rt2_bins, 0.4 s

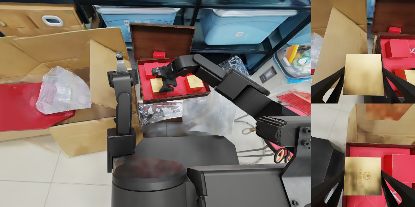R 424 159 477, -9 56 -82, 98 17 1, 80. L 436 330 539, 64 17 -75, 17 -98 -8, 80. Camera 69 194 1091, 38 -2 -93, -2 -100 2

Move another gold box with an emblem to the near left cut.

0 129 137 118 128 128 128 58 128 128 128 128 128 128 57
